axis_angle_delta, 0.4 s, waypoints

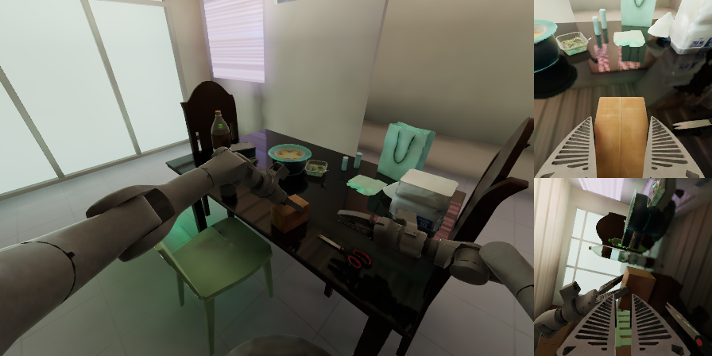R 452 -240 128, 68 72 -13, 9 -25 -96, 24. L 577 -80 96, 41 -56 -72, -81 -59 0, 91. Base. Camera -119 26 639, 86 -1 -52, -2 -100 -2

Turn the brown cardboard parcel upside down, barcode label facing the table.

right position: 0.0 0.0 0.0; rotation: 0.77 0.32 -0.55 0.1; gripper: 2.4
left position: 0.1 -0.1 -0.4; rotation: -0.90 -0.27 -0.36 0.2; gripper: 8.6
base: 0.0 0.0 0.0
